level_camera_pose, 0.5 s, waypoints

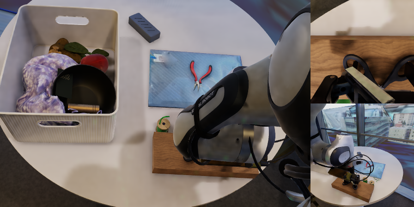R 236 800 380, -1 100 0, -100 -1 1, 72. Camera 847, 10 83 55, 99 -13 0
R559700345499600500400499501072

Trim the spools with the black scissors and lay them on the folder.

R559701346499600500400499501070
